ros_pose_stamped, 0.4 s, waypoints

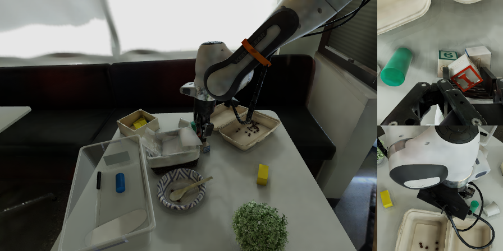R 669 -11 54, 7 12 -99, -85 53 0, 41. Camera 291 481 544, 54 -61 -57, -78 -63 -7
pose: {position: {x: 0.6691, y: -0.0110, z: 0.0543}, orientation: {x: -0.481, y: 0.874, z: 0.036, w: 0.062}}
gripper: {position: 0.0414}

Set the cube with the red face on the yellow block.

pose: {position: {x: 0.6246, y: -0.0142, z: 0.0984}, orientation: {x: -0.479, y: 0.875, z: 0.035, w: 0.060}}
gripper: {position: 0.0009}
